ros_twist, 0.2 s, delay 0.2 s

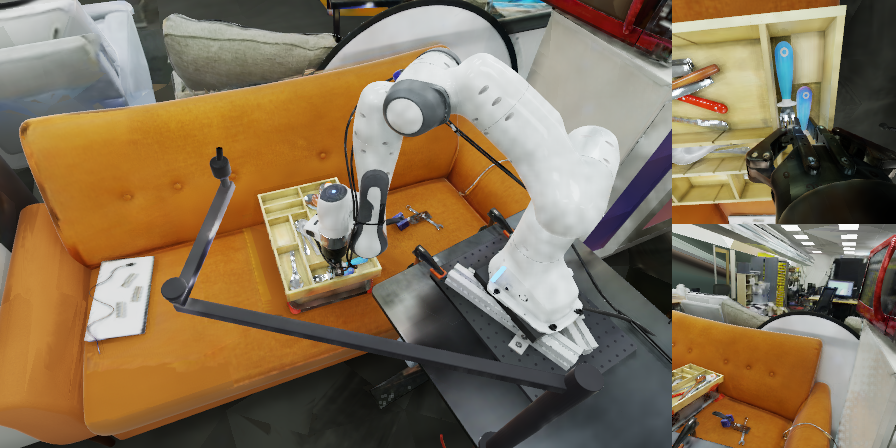R 357 314 142, -5 3 -100, -96 28 6, 18. Camera -259 655 1265, 55 -31 -78, -49 -87 0

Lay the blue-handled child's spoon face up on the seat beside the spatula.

twist: {linear: {x: 0.007, y: -0.005, z: 0.117}, angular: {x: 0.00, y: 0.00, z: 0.00}}
gripper: {position: 0.000}
